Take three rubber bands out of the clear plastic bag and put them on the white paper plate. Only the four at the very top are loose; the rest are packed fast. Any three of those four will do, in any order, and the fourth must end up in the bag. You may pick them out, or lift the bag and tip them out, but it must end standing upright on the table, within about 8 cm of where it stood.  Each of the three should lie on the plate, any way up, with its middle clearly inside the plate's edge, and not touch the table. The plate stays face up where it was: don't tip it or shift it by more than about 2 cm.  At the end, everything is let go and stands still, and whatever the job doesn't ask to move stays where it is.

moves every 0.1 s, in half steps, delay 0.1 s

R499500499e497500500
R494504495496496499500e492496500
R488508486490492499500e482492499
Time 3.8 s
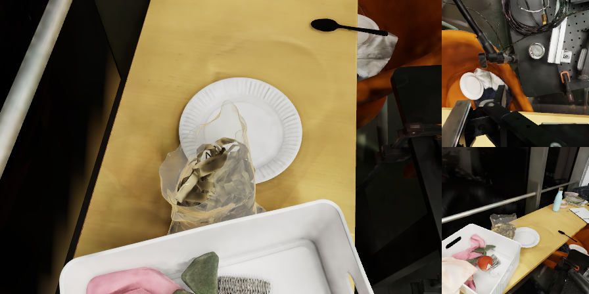C563 R613582369523597510485514402088e707505315

R479512478483488498500e467486500
R469518472477482495500e453480501
R458522466471478496500e436474501
R445524466467474497500e419470502
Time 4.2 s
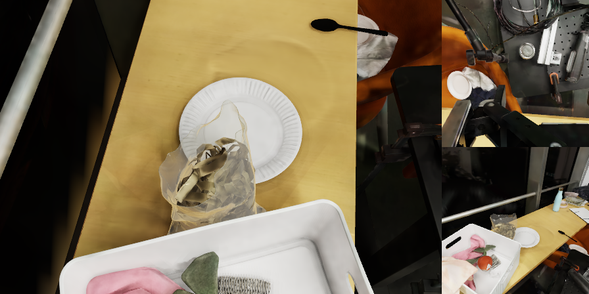C563 R611586364524597502492504400088e703503316

R435526462462470500500e405468503
R426528459456468500500e393468507
R416532455452466505500e382470514
R406536454448464506500e374472522
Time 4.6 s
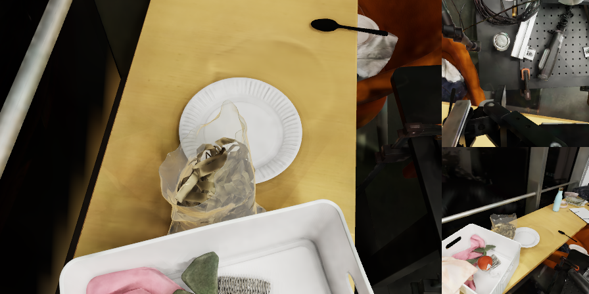C563 R603591355524596486507484402088e693500316

R397542452445464512500e365478528
R390544451441462517500e361484536
R383548450440464524500e357492543
R376548452438466530500e358500551
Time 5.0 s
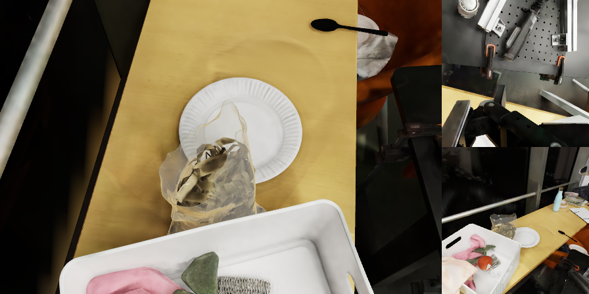C563 R590597345521590462527458413088e677498320

R371550452438468535500e360510558
R365550455438470541500e361518565
R361548459440474548500e364528571
R357548467441480552500e370536576
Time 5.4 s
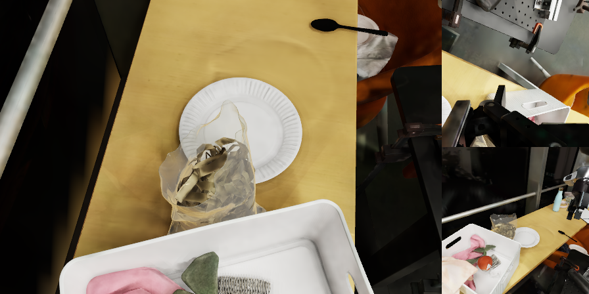C563 R573605336512577438548440435088e659499327

R356546474443486556500e377544580
R356544482447492560500e386552583
R358540489450496563500e395558585
R360536496455502564500e405564586
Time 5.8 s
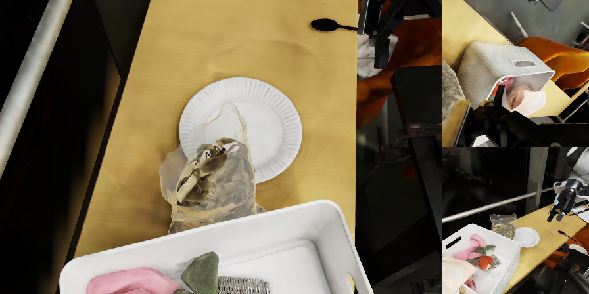C563 R554612330496558419567441455088e644504337

R363534504460506564500e414568584
R368532514463512564500e424572583
R375530521470516562500e433572579
R382528528473520559500e442572575
